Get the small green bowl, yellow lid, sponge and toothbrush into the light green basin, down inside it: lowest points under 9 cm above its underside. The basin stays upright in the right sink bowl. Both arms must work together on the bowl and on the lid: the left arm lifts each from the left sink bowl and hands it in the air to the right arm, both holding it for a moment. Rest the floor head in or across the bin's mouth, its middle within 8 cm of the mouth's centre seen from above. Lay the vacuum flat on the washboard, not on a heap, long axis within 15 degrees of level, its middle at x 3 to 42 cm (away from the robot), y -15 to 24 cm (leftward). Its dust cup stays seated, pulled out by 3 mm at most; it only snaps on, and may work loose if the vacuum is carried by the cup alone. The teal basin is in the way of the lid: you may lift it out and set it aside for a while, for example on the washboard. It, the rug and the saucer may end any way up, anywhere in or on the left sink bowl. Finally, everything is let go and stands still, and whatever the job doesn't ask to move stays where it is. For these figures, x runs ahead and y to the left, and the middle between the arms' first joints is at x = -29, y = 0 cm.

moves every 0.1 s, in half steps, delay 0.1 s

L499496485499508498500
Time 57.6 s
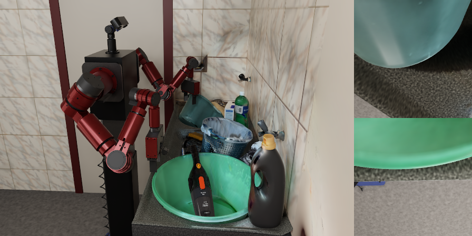C520 R483650514500600499489499401078e449632493 L527648732500600503559502419078e487627709

L499492467501516497500
L497484435502532495493
L496478411500544491493e476490434
L500480397500550487493e469490428
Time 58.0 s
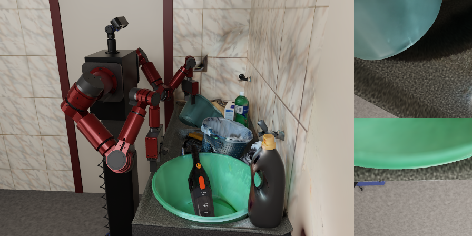C520 R483650514500600499489499401078e449632493 L526645720505600503539501408072e484627703

L501484386498556487495
L508490391497558486500
L514496397496554484500
L514502399496554482500
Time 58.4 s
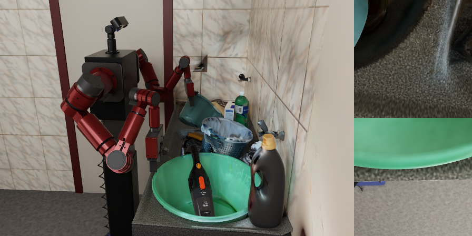C520 R483650514500600499489499401078e449632493 L529642697517598497498497400067e478627693

L516506403496554482500
L517508404496554482500
L518510406495554480500e495526522
L516510416496550482500e506526535
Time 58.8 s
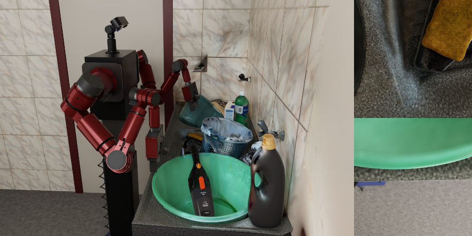C520 R483650514500600499489499401078e449632493 L533644674528594482456496410067e474630691

L517510427496546484500
L512506447497532490500
L506504468499518494500
L505502484500508496500e511506521
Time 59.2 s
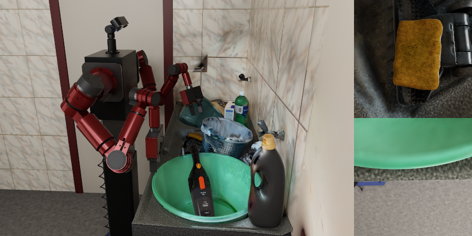C520 R483650514500600499489499401078e449632493 L536645662531591473434500425067e475633695

Le512506519
L502500504
hold
hold
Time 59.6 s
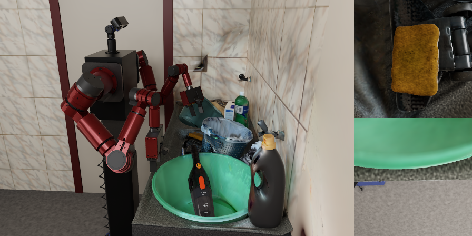C520 R483650514500600499489499401078e450632493 L536645662531591473434500425067e476634697

hold
R502492517509500500500 L497518504501502506500
R504484534517500503500 L495538507501502511500
R507468568533500504500e523484502 L489572514504502521506
R511456598547500504500e524480499 L485602519506502530506e503518537
R513448603552504505500 L486602516507502528506e505516538
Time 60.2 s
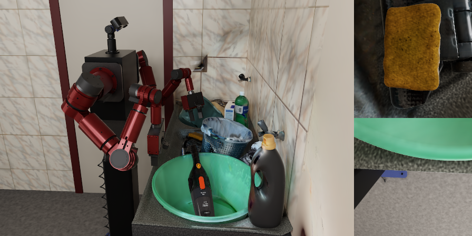C520 R484644529497597523489522403078e453631496 L533660663516595474433491426073e475636700

R515446611553508507500 L489594519507502523505
R515456598542522513500 L494578505504500516500
R515466580532534520500e507502514 L498564496504500507500
R513476558519538524494e505500506 L497552495
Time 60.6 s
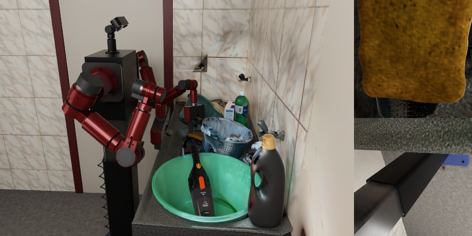C520 R487634551495583555469551420078e457631501 L533677665504597477434486427077e475638705

R512486538509544527494 L499544494
R509490527504532518500 L498524496500500500460
R504496516502518513500 L498506501500500500460
R502498508501508506500 L500500500500500500460e505500511
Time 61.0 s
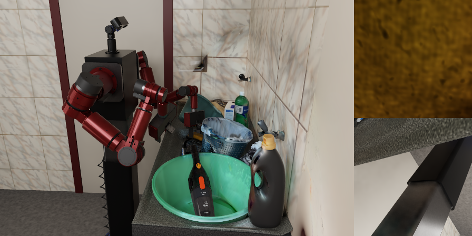C520 R489632556497580559443547433073e458631502 L532683664504597478434486427063e473640706

L500500500500500500460e507500510
L501500502500500500460
hold
hold
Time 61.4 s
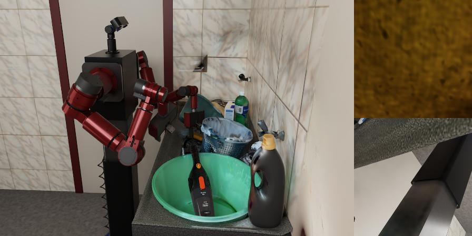C520 R489632557497580559442547433073e458631502 L532683664504597478434486427063e474640707

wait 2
R503498505502508504500 L499482498
R505496511502516508500 L496464496
R509494522504528518500 L493442486498502496490
R512490532507540523500 L492426479495504494490
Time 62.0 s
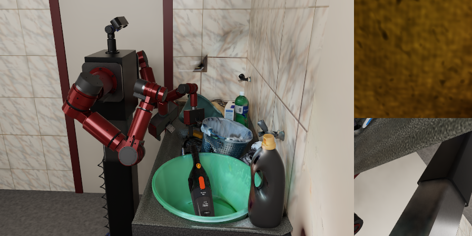C520 R490631559499579561431544443073e459631504 L531676663504597478433486427063e474639706

R512488538506546526494 L489430461484516481490
R513488540508548530494 L483442444477524467490
R513488540508548530500 L476456438474528461490
R513488540508548530500 L473464437471532461490e455544536
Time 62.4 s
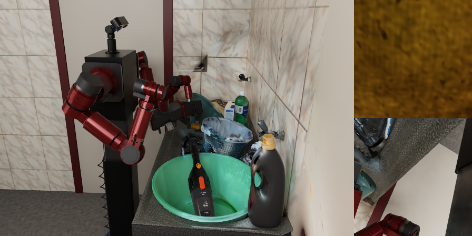C520 R493628568506576565407527476068e460632508 L529662652521589460420493441063e470642705

R513488540508548530500 L471468438471532461490e454542543
R513490540508548530500 L472470440471532461490
R512488543508548530495 L471470441471532461490
R512488543508548530495e514500547 L472470440471530461490
